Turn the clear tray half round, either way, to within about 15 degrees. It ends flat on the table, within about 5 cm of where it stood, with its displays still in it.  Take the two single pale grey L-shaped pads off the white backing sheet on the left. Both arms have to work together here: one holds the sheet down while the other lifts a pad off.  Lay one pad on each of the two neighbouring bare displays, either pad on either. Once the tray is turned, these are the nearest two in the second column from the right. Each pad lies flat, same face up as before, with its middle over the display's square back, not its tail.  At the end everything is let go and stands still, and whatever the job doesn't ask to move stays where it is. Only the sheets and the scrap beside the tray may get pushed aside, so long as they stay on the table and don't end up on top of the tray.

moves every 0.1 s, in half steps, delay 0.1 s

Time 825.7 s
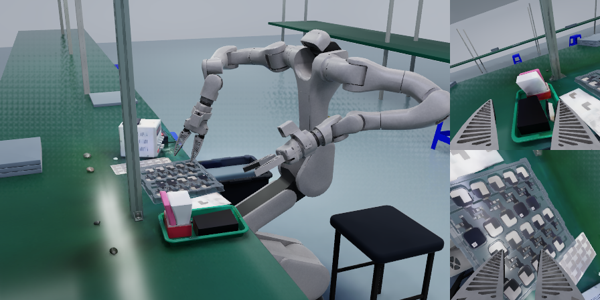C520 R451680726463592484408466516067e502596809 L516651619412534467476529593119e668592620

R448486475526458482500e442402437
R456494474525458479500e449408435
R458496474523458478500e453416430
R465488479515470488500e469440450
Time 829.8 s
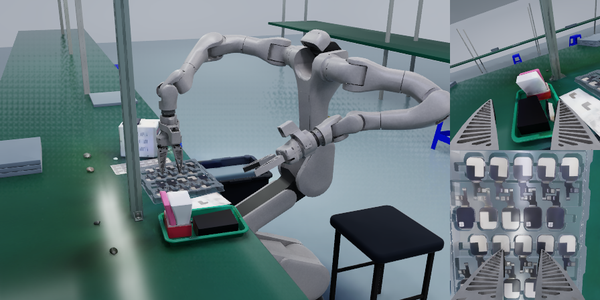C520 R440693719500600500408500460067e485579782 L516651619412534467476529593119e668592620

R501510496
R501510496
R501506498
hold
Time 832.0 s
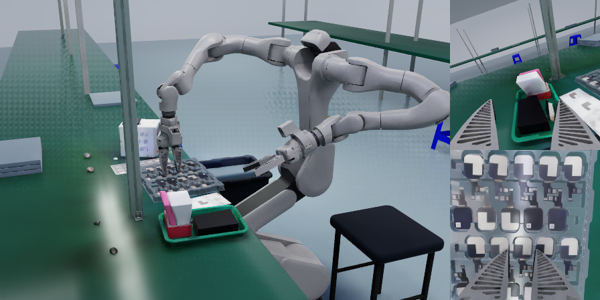C520 R440693719500600500409500459048e485580783 L516651619412534467476529593119e668592620

R498474499
R496486499
R498494499
R498494499
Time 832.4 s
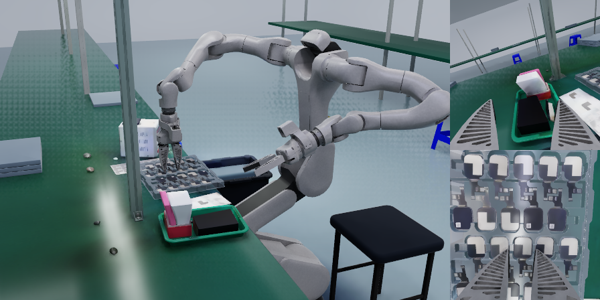C520 R440690718500600500409500459048e485578783 L516651619412534467476529593119e668592620

R500494500
R500494500
R500494500
hold
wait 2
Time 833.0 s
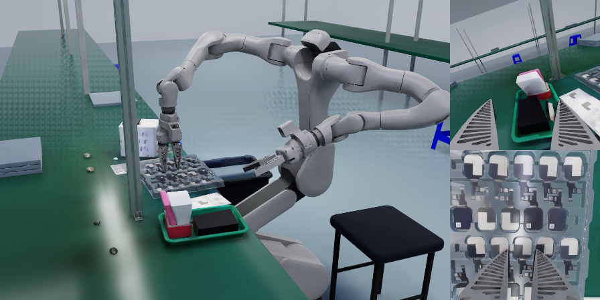C520 R440689718500600500409500459048e485577783 L516651619412534467476529593119e668592620

hold
R497500497500490500490
R494500494500482500490
R490500488500468500490
R488500485500460500490
R489498483500456500490
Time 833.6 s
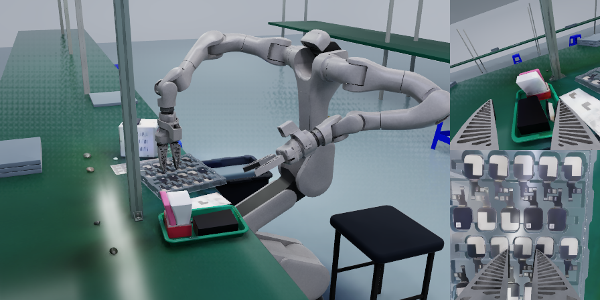C520 R439689718501600500416501446048e485577782 L516651619412534467476529593119e668592620

R492498482499456502490
R494500481500458500490
R496500482500458500490
R498504482500456500490e496492482
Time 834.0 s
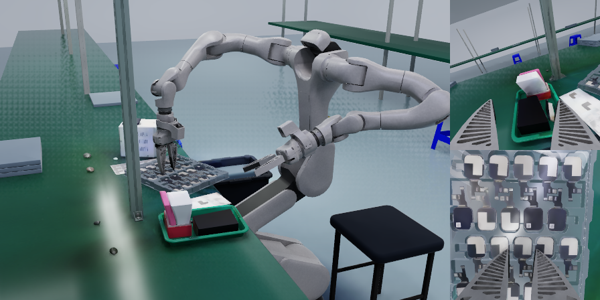C520 R436688715500600500435500424048e485577780 L516651619412534467476529593119e668592620

R503508486501456498490e495494479
R494496476497456501490
R496496477497456501490
R501502479500456500490
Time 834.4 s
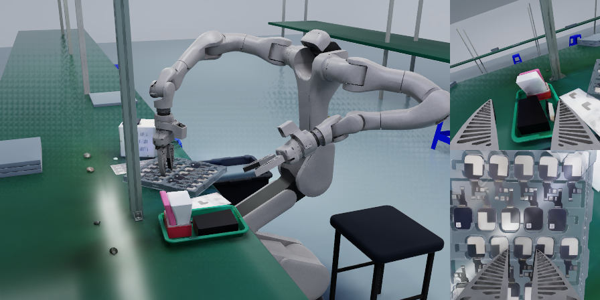C520 R436689712500600500461500408048e484577777 L516651619412534467476529593119e668592620

R506506479501456498490
R509506476499456497490
R510504474498456499490
R513504477498456499490e496502469
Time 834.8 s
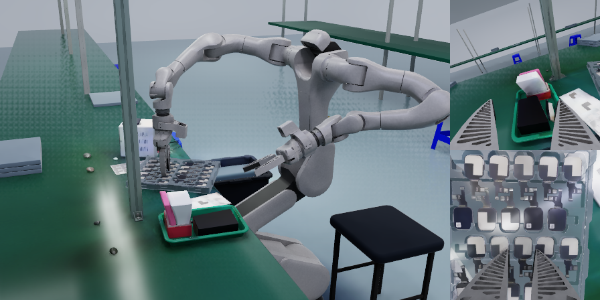C520 R435689709499600501490501401048e483578772 L516651619412534467476529593119e668592620

R513502475499456497490
R511502483501456498490
R514504479501456498490
R521504478499458497490
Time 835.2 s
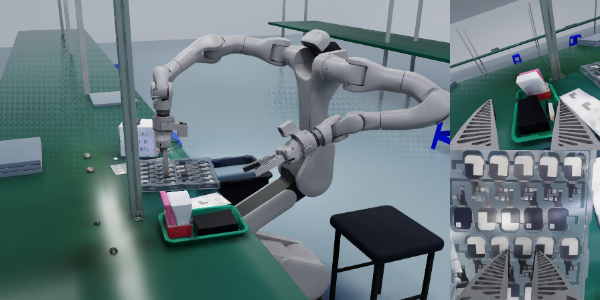C520 R436689706499600501520501402048e483579766 L516651619412534467476529593119e668592620

R523504478499458497490
R521504482499456497490
R523504483499456497490
R527506484501458496490
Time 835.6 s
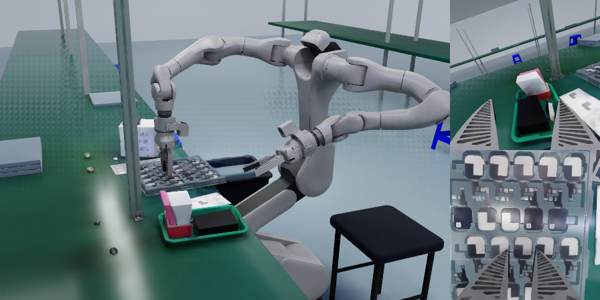C520 R438688703498600500551501414048e483580760 L516651619412534467476529593119e668592620

R529506485501458496490
R528506487499458496490
R529506489499458496490
R532506493499458496490
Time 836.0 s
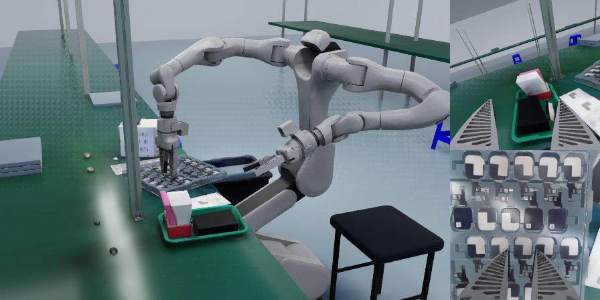C520 R440688701498600500572502430048e483580757 L516651619412534467476529593119e668592620

R532504493499458496490e499476502
R529504496501458496490e499464502
R515494488499458502490
R517492487497458501490
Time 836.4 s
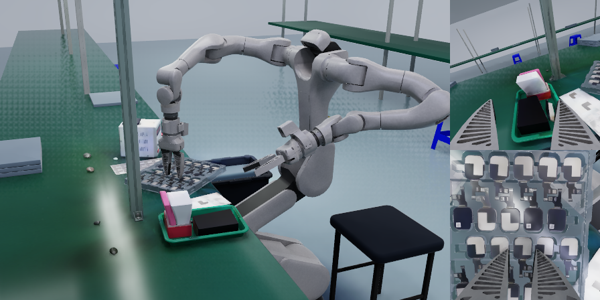C520 R445690701500600501589501455048e483577757 L516651619412534467476529593119e668592620

R518496496498460499490
R518496498501460498490e502460507
R518496498500458500490e502458505
R513492492497456501490
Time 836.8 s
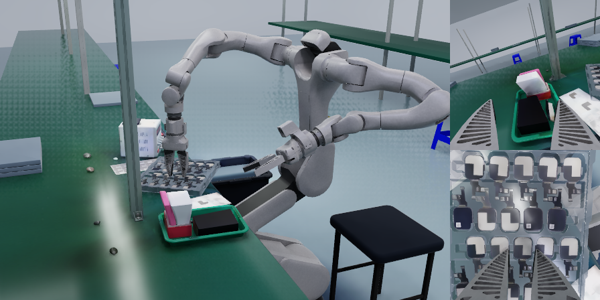C520 R448690701500600501598500482048e483571759 L516651619412534467476529593119e668592620

R517494495498458499490
R516496502500460500490
R516496502500458500490
R515502505500458500490
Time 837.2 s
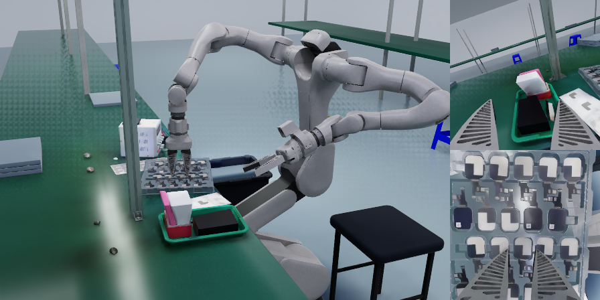C520 R451690701499600500599501512048e484565762 L516651619412534467476529593119e668592620

R515508505498458499490
R513510505499466497490
R509510503501476498490
R504510501500488500490
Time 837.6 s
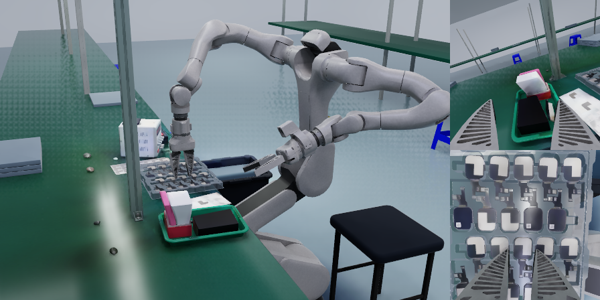C520 R454691702500600500593500537048e484562765 L516651619412534467476529593119e668592620

R504512501
R501512503
R501514504
R501516503
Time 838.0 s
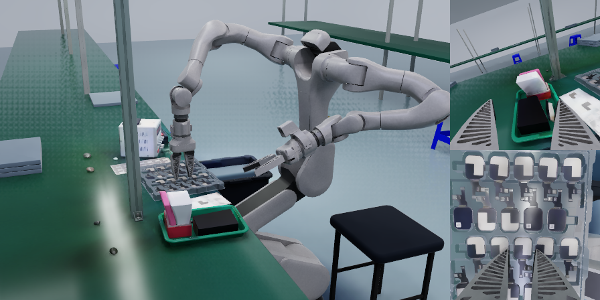C520 R454693702500600499591500540048e484563765 L516651619412534467476529593119e668592620

R501516503
R501512503
R501508503
R501508503
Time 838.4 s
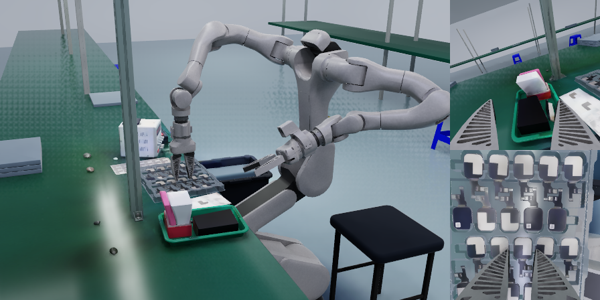C520 R454694702500600499592500540047e484564765 L516651619412534467476529593119e668592620

R501508503
R501506503
R499504502
hold
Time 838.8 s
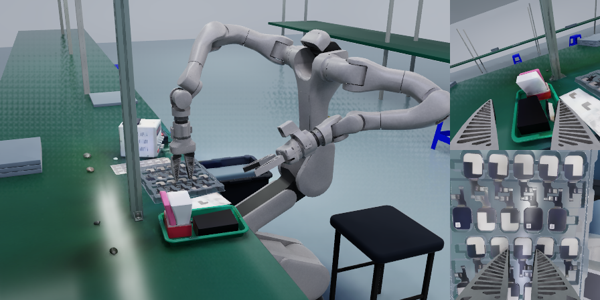C520 R454694702500600499592500540047e484564765 L516651619412534467476529593119e667593620

hold
R499504502502500501514 L490508516512498502460
R499504502502500501514 L481518529524496504460
R502494501500500500511 L471520538531492507460
R502484501 L468522542533490508460
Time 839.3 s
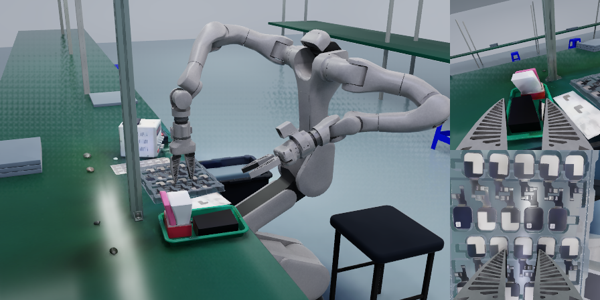C520 R454695702500600500591500541059e484564764 L514655624412536469474516595071e666598620

R505472491500510500500 L464520540535492508460
R509464482502522501500 L463520538535490508460
R511466470502530501500 L463520538535488508473
R512472466501536503500 L463518538535488508493
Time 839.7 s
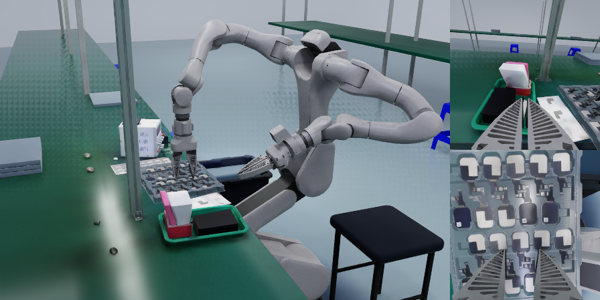C520 R456689699500600500596500528060e484563762 L508662635412541475467487593000e661614623

R517482464500538500500 L464518536537488509500
R521490465503538499500 L464520536538488507500
R521494465503538499500 L464524536538488507500
R526498465503536499500 L464524536536486507500
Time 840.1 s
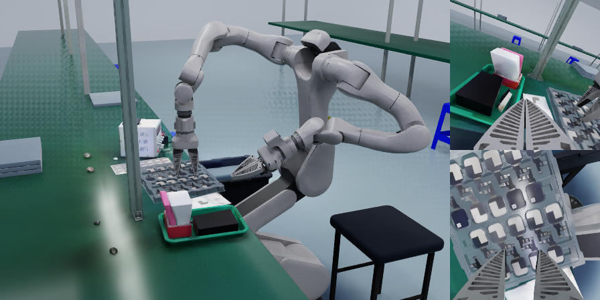C520 R459686691499600499600501504060e484565756 L502667644412544479462464585000e657626630

R526500465503536499500 L465526538537486505500
R526502465503536499500 L466528536538486505500
R524502464500536500500e511498457 L466530535539486504500
R524502462500536500500e513486458 L467530537539486504500
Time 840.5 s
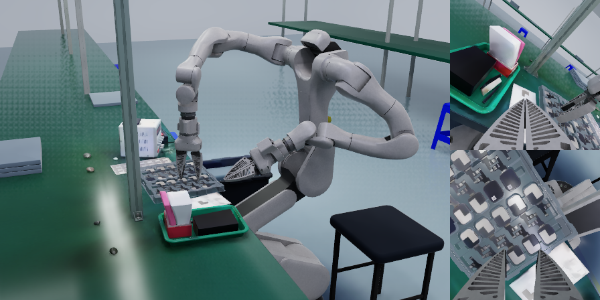C520 R464686684500600500597500477060e485570748 L496673653413546484456443569000e652636640

R509494452501536504500 L466532536537486503500
R511496451501536503500 L466534536537486503500
R514500454499536502500 L466536535537486503500
R518504456499536502500 L468538535540486502500
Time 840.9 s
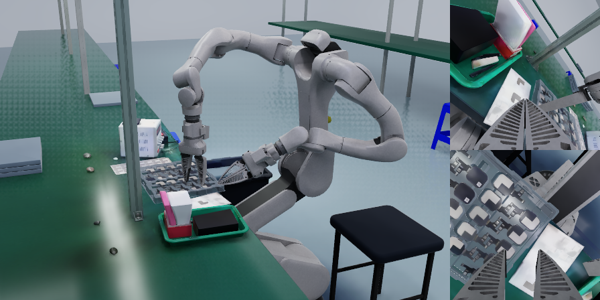C520 R468686675500600500587500451060e487569740 L490681661414549489452426548000e647643650

R515504459499534502500 L471546528525490501500
R510502461499530502500 L474544518508496501500
R506502472499522502500 L481534510
R508504473500522500500 L490514503
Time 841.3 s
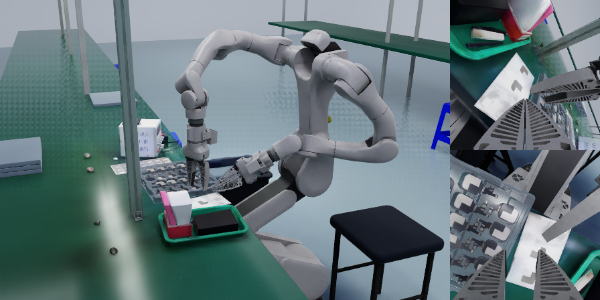C520 R471687667500600500572500431060e489569736 L485691667414551492450420534000e643647657

R512506472500524500500 L496502499
R513510475500522500500 L496498499
R511508487500512500500
R510508491500510500500
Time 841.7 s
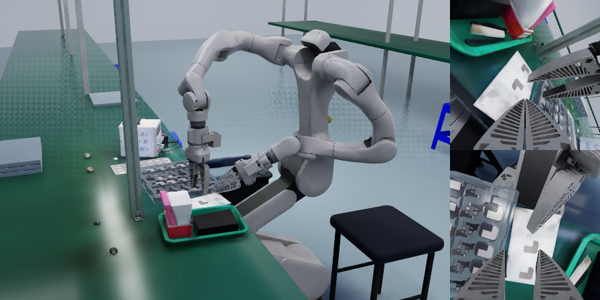C520 R473687663500600500562500422060e490570734 L484691667414551492450420534000e642647657

R510510489501512498500
R509510488501512498500
R507510492500510500500
R509510493500508500500
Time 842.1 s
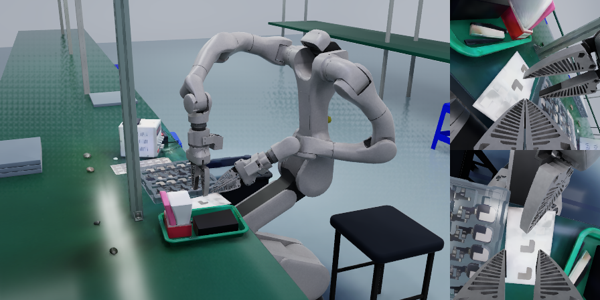C520 R474689661500600500555500417060e490571733 L484691667414550491450420534000e642648657

R509508493500508500500
R507508492501508498500
R508508495501506498500
R507506498
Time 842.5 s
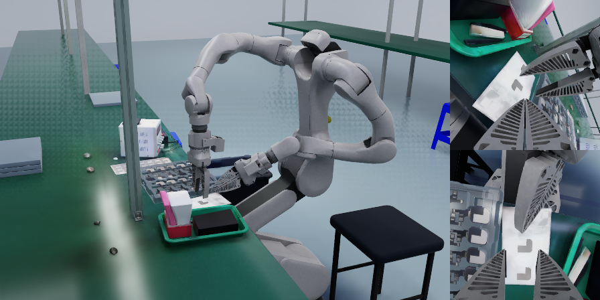C520 R474690659499600500551500414060e491572732 L484691667414550491450420534000e642648657

R506504500
R506502500
R504502499
R504502499
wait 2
R503508499500500500493 L501508498
R503516499500502500493 L501514496
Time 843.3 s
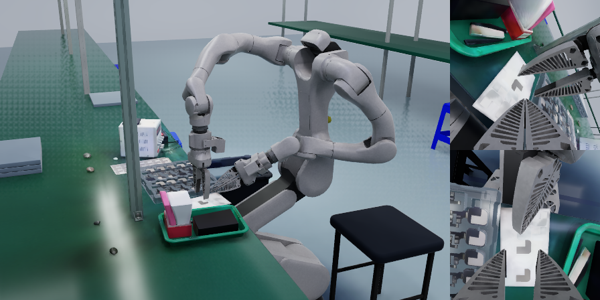C520 R475691659500600500550500414058e491572732 L484691667414550492450420534000e642648657

R499520496500502500489 L502518494
R499518496500500500493 L502518494
R501518498 L503518497
R501518498 L503516499
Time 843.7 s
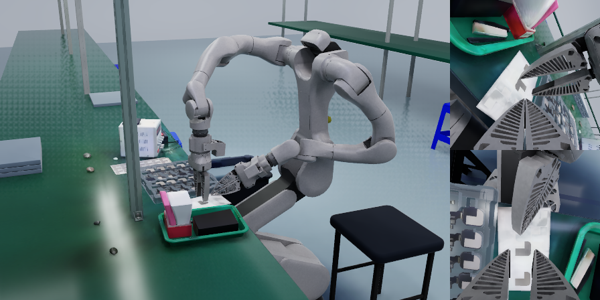C520 R475694659500600501550501413044e491575731 L484694666414550491450420534000e642647657

R501514498 L503516499
R503512499 L503514499
R502512501e497516508 L501512498
R500508500e497516508 L501510498
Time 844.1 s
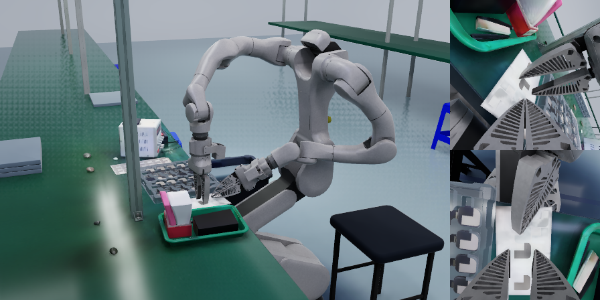C520 R475697659500600501550501413044e491577730 L484697667414550491450420534000e642647657

R501506498 L501508498
R499506497 L501508498
R499504496 L501506498
R500500500 L500500500
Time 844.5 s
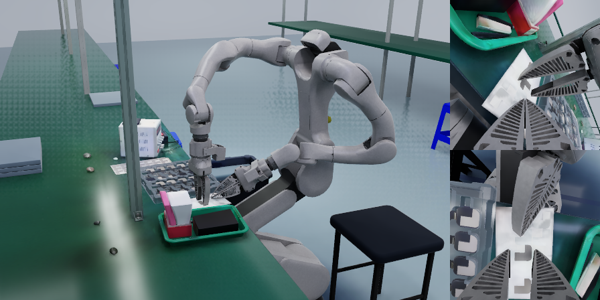C520 R475698659500600501550501413044e491579731 L484697667414550492451420534000e642648657

hold
R500498500
hold
hold
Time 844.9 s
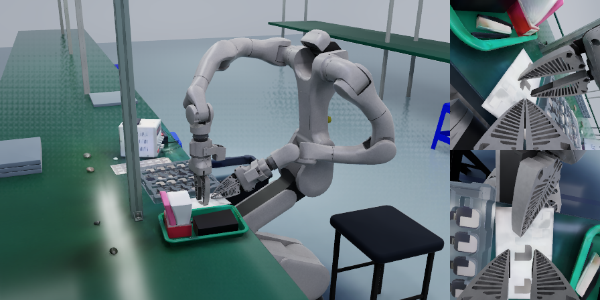C520 R475698659500600501550501413044e491579731 L484697666414550491450420534000e642648657

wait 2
L499504502
L499508502
L500506500
L502506501
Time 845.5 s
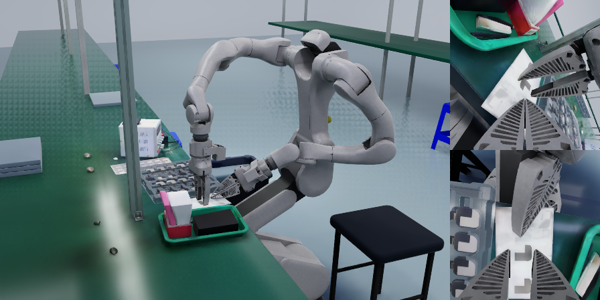C520 R475698659500600501550501413044e491579731 L483697666414550491450420534000e641648657

L502506501
L502506501
L502506501
L502506501
L502506501
L502506501
R500498500500500500495 L502506501
R500498500500500500495 L502506501
R500498500500500500495 L502504501
R500498500500498500494 L502504501
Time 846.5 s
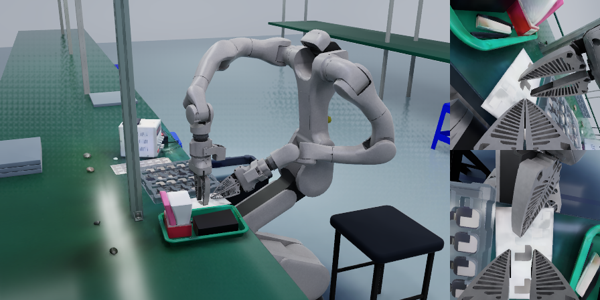C520 R475698659500600501550501413041e491579731 L483697666414550491450420534000e641648657

R500498500500498500494 L502506501
R501500498500500500494 L502506501
R500500500500500500494 L502506501
R500500500500500500494 L502506501
